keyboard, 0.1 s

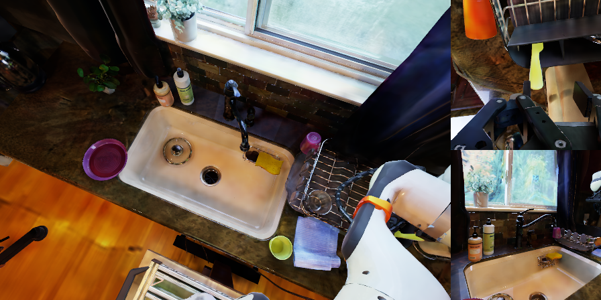R 553 629 9, 34 91 -24, 57 0 82, 52. Camera 912, 1 94 33, 100 -1 0

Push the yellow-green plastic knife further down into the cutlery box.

> d7 f8 s9 x1
